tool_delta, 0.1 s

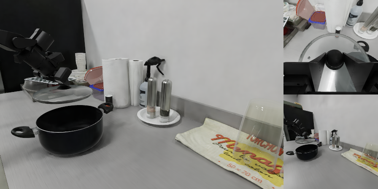R -342 193 739, 35 71 61, 87 1 -50, 41. Camera 404, 1 31 95, 100 -3 0

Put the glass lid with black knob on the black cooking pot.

R479555476491501508459
